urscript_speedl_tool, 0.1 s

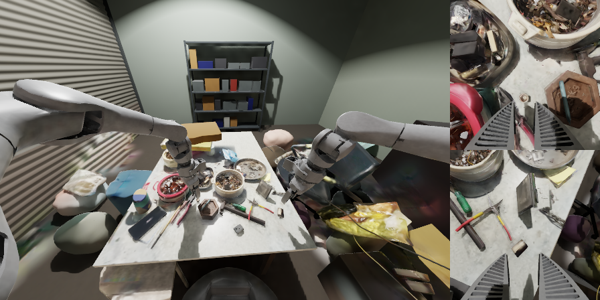R 299 525 393, -6 98 17, 87 -3 49, 52. L -164 599 475, 6 100 7, 71 0 -71, 33. Base. Camera 665, 0 54 84, 100 0 0

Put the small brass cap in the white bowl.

speedl(in_tool([0.000, 0.000, 0.000, 0.00, 0.00, 0.00]), a=5) # right
rq_move(146) # right
speedl(in_tool([0.022, 0.007, 0.025, -0.08, -0.01, 0.34]), a=5) # left
rq_move(183) # left
set_base([0.000, 0.000, 0.00])
